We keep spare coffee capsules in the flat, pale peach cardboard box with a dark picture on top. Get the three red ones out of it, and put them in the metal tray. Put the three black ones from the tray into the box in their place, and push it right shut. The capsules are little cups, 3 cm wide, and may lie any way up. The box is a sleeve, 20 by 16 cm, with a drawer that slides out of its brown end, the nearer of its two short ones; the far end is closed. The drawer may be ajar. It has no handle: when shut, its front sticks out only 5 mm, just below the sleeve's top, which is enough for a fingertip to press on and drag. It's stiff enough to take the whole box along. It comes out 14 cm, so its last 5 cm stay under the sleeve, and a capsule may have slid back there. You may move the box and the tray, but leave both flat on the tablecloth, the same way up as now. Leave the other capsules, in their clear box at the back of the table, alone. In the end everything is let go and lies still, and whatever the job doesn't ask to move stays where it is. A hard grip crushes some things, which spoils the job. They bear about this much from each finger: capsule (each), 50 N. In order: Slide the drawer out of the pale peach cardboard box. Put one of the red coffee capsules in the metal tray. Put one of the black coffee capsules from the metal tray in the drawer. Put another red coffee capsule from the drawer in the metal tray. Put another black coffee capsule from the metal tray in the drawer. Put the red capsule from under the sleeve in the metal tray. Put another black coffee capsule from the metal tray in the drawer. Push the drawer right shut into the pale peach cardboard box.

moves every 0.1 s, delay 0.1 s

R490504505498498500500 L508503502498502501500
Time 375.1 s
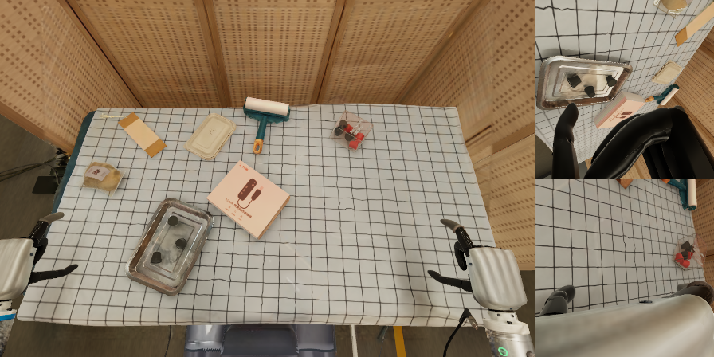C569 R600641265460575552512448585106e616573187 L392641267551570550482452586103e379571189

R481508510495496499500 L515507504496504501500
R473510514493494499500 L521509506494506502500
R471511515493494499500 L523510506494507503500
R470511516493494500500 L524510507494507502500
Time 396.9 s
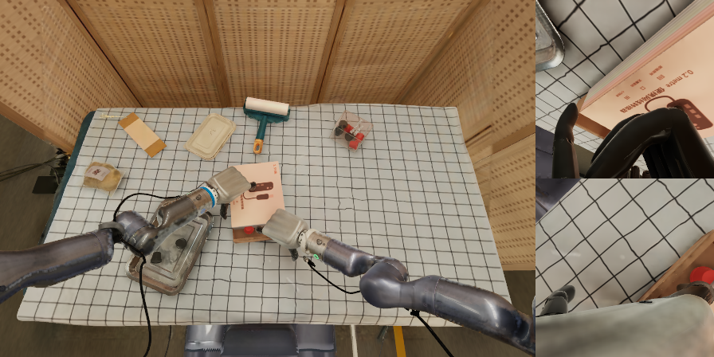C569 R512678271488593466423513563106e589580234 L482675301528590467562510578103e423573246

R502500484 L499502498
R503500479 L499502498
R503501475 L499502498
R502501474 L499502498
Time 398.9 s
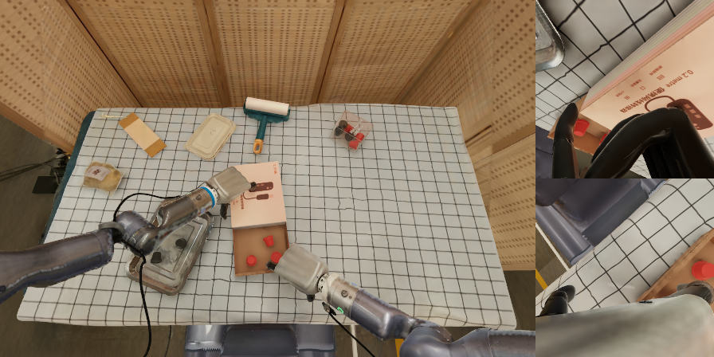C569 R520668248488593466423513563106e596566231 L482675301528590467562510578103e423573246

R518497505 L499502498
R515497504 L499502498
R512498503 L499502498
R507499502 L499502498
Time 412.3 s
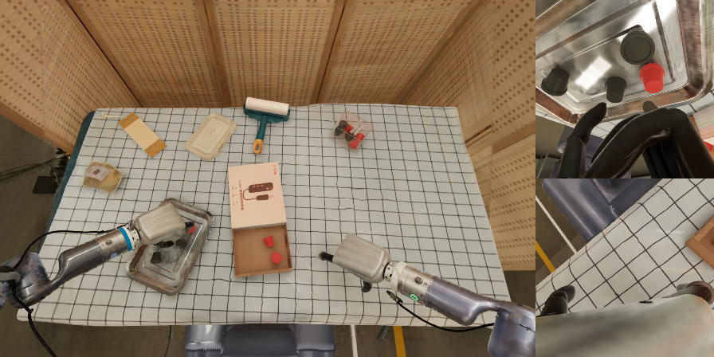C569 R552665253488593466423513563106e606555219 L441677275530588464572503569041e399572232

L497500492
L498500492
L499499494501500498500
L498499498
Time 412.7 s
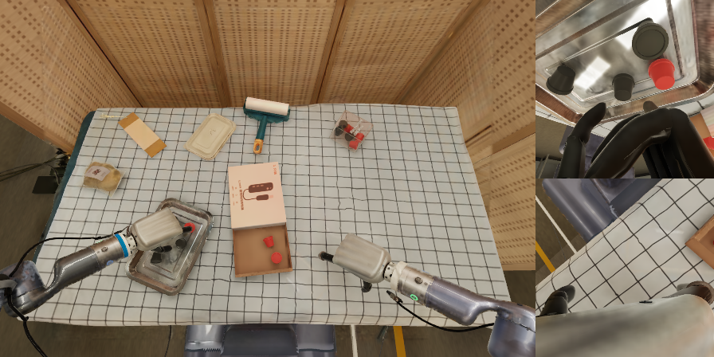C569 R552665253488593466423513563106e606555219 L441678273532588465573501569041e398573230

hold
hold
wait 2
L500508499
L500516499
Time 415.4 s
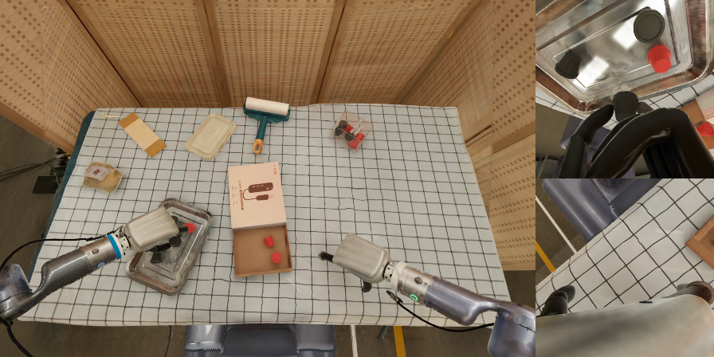C569 R552665253488593466423513563106e606555219 L441670272532588466572500569025e396566229

L530495499499488499490
L521498497498492498490
L521500497498491499490
L529501498500489500490
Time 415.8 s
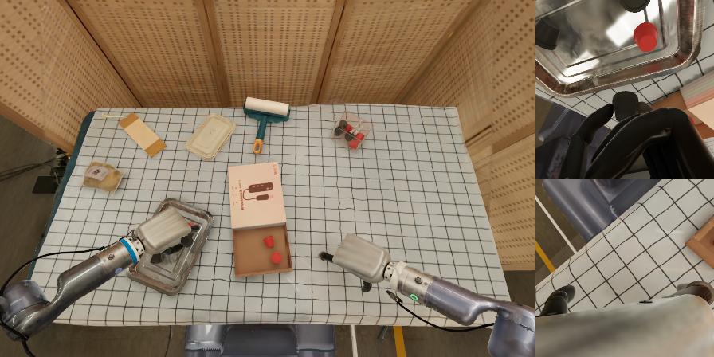C569 R552665253488593466423513563106e606555219 L450668272535589471563500577025e395565228

L540500494498487497490
L536500496498487498490
L538499496498487497490
L537500497499487498490
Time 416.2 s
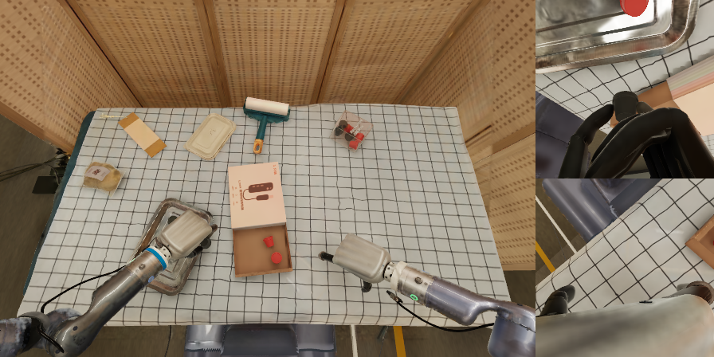C569 R552665253488593466423513563106e606555219 L464668271539589477550500586025e398573230

L537501496499487498490
L538501496499487498490
L537501496499488499490
L532511496499487499490
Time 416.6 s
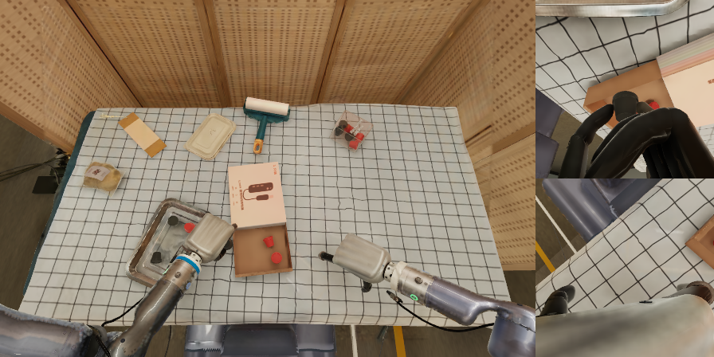C569 R552665253488593466423513563106e606555219 L479669270544589484534500594025e411585236

L526519496499487499490
L516515496499491500490
L509514498500494500490
L503516501500494500490
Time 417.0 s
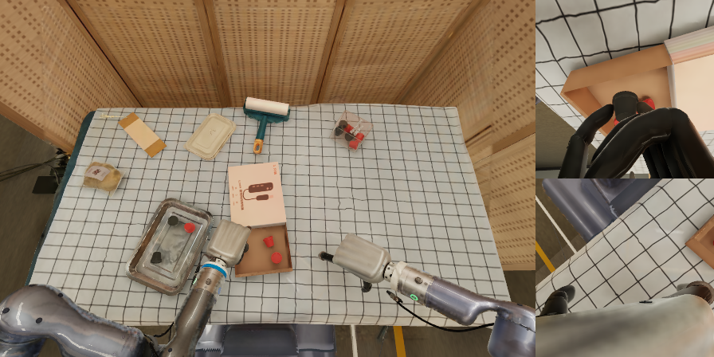C569 R552665253488593466423513563106e606555219 L488674269546588491520500598025e424598236

L503515498500495500490
L502512499500495500490
L502509499500497499490
L501508500
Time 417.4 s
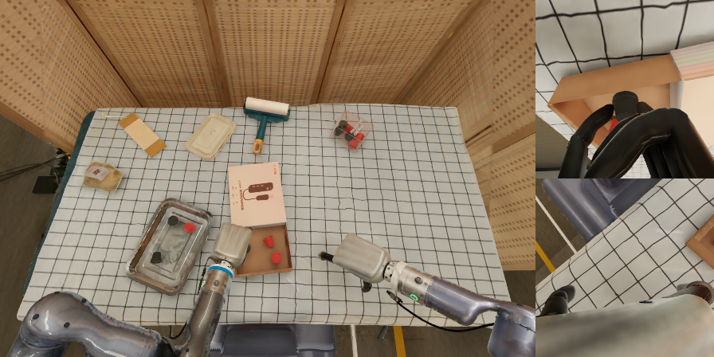C569 R552665253488593466423513563106e606555219 L489680269546588494513500599025e428603234

L500508499
L501508499e506500502
L501507499e507500502
L501507499
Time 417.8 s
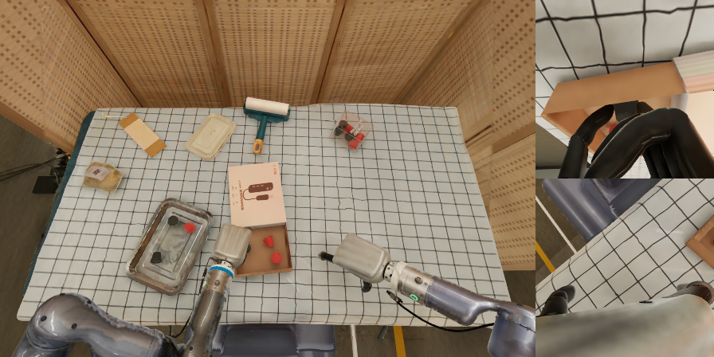C569 R552665253488593466423513563106e606555219 L489683269547588494512500599025e429604233

L501505499
L501502499500500500522
L501501499500500500522
L500500499500500500512
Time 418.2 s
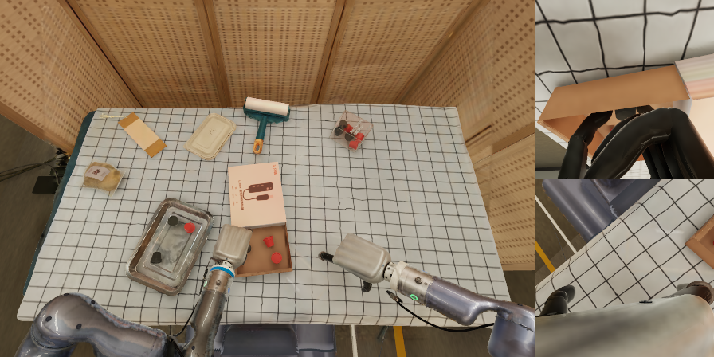C569 R552665253488593466423513563106e606555219 L489684269547588494512500599031e430604233

L500500500500500500505
hold
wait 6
L500492500
L500484500
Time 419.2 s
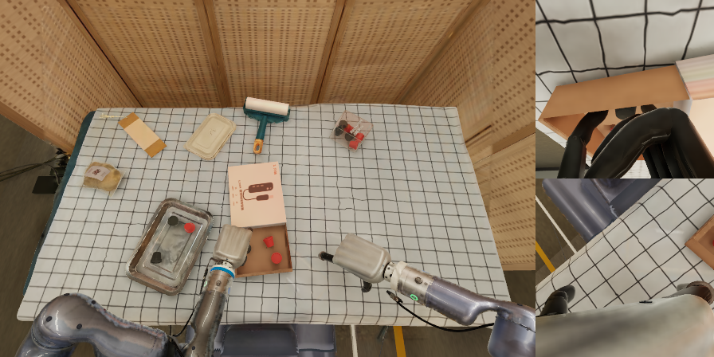C569 R552665253488593466423513563106e606555219 L489684269547588494512500599036e430604233

L500485501500502498500
L501490501500504497500
L503492499500507495500
L505491498501509493500
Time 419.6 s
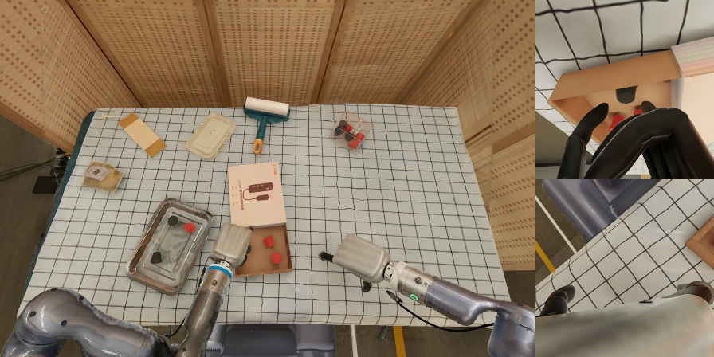C569 R552665253488593466423513563106e606555219 L490679268550586492517500599036e427600235

L508493497501512492500
L513496496501514491500
L515498495501515490500
L515499495501515490500
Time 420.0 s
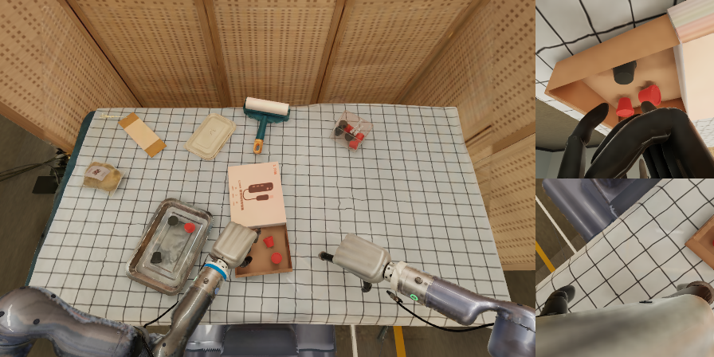C569 R552665253488593466423513563106e606555219 L495676267559579483533495594036e420596235

L515500494501516491500
L516501494501516491500
L516502494502515491500
L514502494502514492500
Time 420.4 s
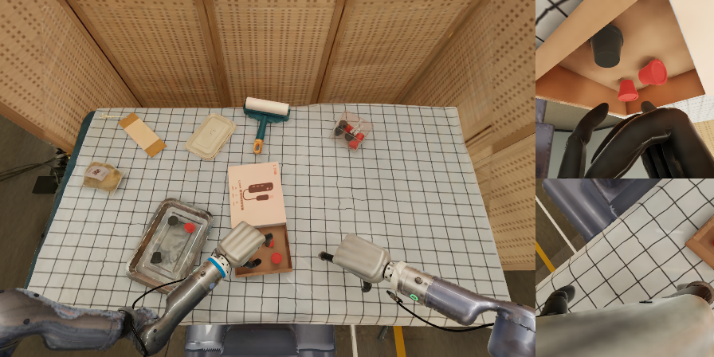C569 R552665253488593466423513563106e606555219 L502676265566569470551488585036e417595235

L511501494501510495500
L509501496502508496500
L509500496501508495500
L508501496501507496500
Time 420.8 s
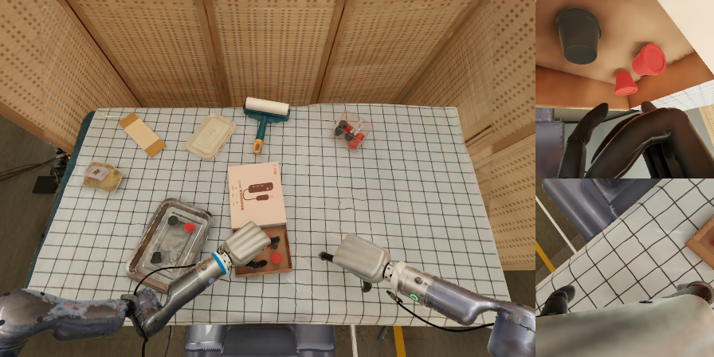C569 R552665253488593466423513563106e606555219 L506676264568563462560482578036e418596235

L508500497501506496500
L506500497501505497500
L506499497501505498500
L507499497501505497500
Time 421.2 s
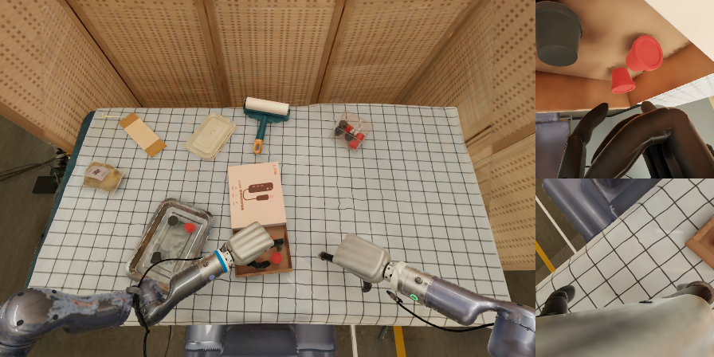C569 R552665253488593466423513563106e606555219 L509676263568560457565478573036e421597235

L506500497501504497500
L504500498500503498500
L502500499
hold
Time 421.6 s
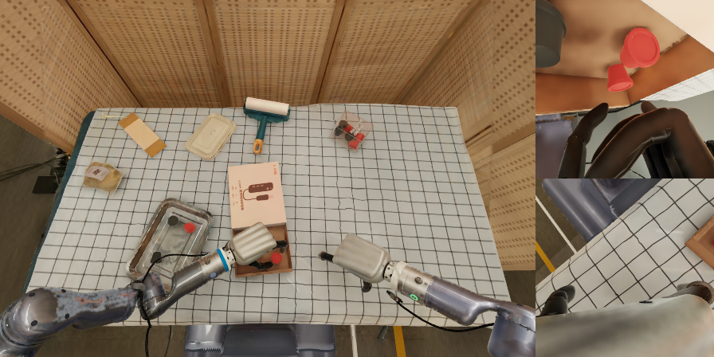C569 R552665253488593466423513563106e606555219 L511676262568557454568476570036e423598235

L501500498
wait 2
L501506499
L501513499
L500517499
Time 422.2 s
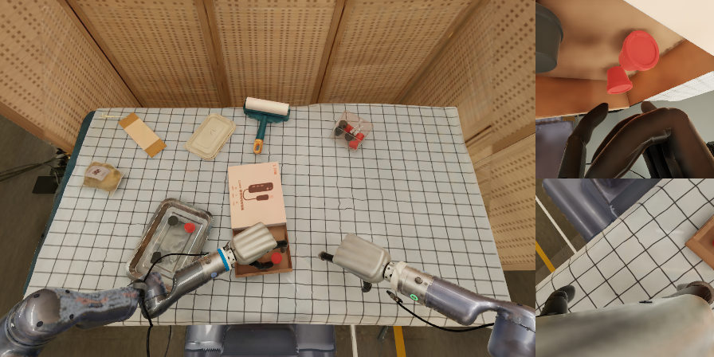C569 R552665253488593466423513563106e606555219 L511678262568557454568476569036e425600235

L500516499
L500515499
L500514499
L500508499501500500470
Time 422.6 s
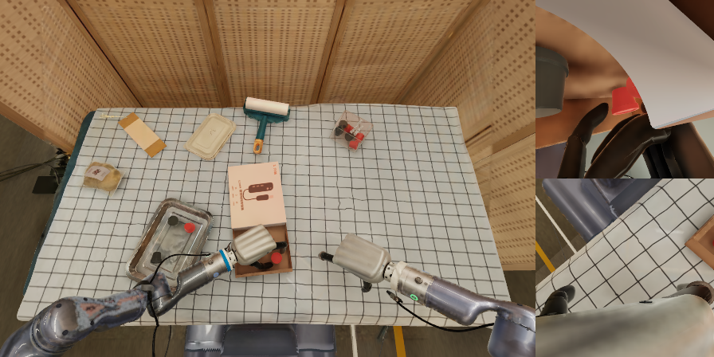C569 R552665253488593466423513563106e606555219 L511684262568557454568476569036e428605232

L500502499501500500470
L500500500500499500486
L500500500500499501486
L499500501500500501486
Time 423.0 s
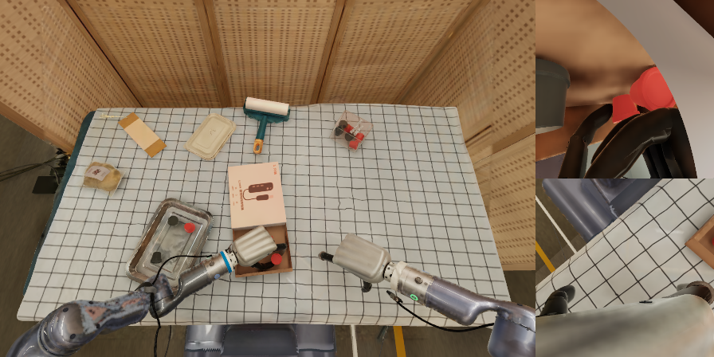C569 R552665253488593466423513563106e606555219 L511685261568558454568475569027e429606231

L498493503
L499487501
L500478501
L500473502
